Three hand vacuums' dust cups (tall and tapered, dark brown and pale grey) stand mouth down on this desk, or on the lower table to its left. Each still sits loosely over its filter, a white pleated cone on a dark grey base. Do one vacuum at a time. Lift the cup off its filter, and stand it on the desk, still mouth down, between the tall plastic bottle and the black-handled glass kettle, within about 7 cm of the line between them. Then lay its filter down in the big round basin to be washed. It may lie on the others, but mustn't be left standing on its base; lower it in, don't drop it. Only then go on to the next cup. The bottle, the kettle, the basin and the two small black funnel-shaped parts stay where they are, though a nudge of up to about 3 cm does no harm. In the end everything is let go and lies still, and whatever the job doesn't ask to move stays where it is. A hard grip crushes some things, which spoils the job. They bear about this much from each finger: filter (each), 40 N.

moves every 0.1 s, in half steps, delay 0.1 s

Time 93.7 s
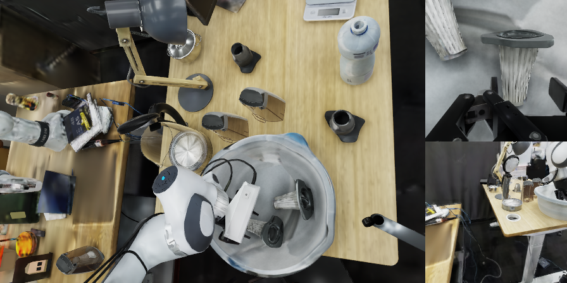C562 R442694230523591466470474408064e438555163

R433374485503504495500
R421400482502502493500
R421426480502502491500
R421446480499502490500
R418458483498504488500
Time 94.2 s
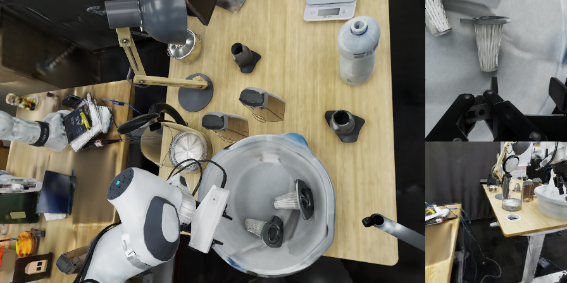C562 R428676228521592468471475408064e448552153

R413464482497504490500
R407468482495506491500
R404472481496508493500
R402476481496508493500
R402484481495508491500
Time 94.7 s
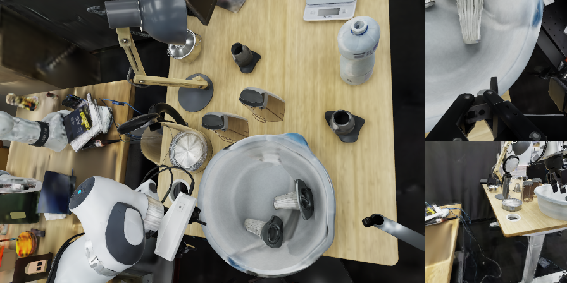C562 R411671224521593468470475408064e446551151

R401488484495508491500
R401494484497508489500
R401498484497508489500
R399502484497508489500
R399502484495506489500
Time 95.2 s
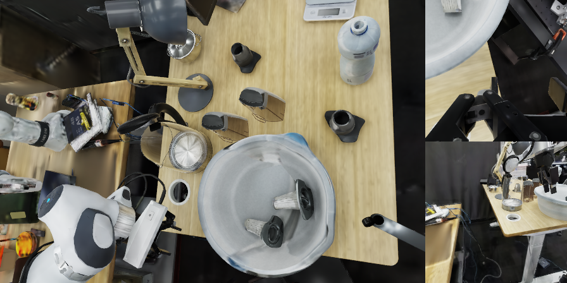C562 R393668220519593468468475408064e441552152

R399506484495508489500
R397508483497508490500
R397510483498508492500
R396512481500508494500
R394514482500508494500
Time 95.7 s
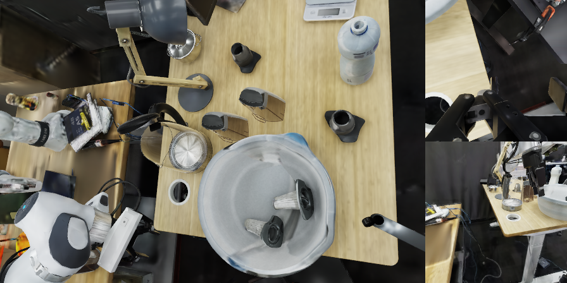C562 R376668216518593468466475409064e433553155

R393516484503508495500
R391520485503510497525
R389524485506510498525
R389528485506510498522
R389530485506508498512
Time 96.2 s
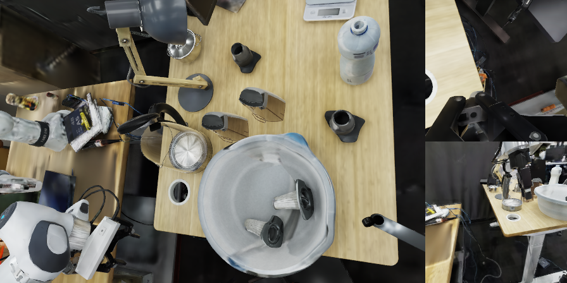C562 R358668212515594469464476410086e426555156

R387532486506508498500
R387532486506508498500
R385534485506510498500
R384536483506510498500
R384536483506510500500
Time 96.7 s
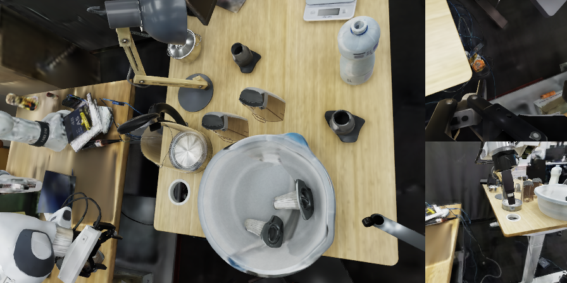C562 R341670208511596472462478410089e418558157

R386538482506508500500
R385538480506508500500
R385540480506508498500
R385540478506508498500
R383542479506508500500
